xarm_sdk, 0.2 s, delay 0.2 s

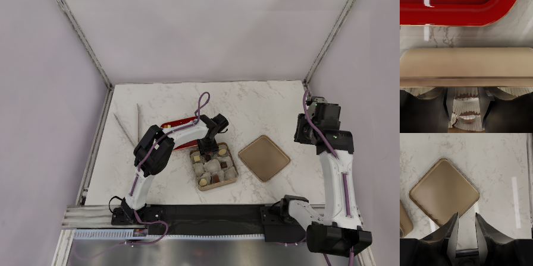R 247 -339 250, 66 -9 -75, -13 -99 0, 23. L 275 5 31, 15 5 -99, 26 -97 -1, 30. Camera -164 13 974, 51 3 -86, 0 -100 -3
right.set_servo_cartesian([246.8, -338.6, 250.5, 179.9, -41.8, -7.5])
right.set_gripper_position(221)
left.set_servo_cartesian([274.7, 4.5, 31.2, -179.5, -9.0, 15.1])
left.set_gripper_position(296)

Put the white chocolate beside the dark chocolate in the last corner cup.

right.set_servo_cartesian([246.8, -338.7, 250.6, 179.9, -41.9, -7.5])
right.set_gripper_position(225)
left.set_servo_cartesian([279.0, 0.7, 38.8, -180.3, -9.9, 15.2])
left.set_gripper_position(289)
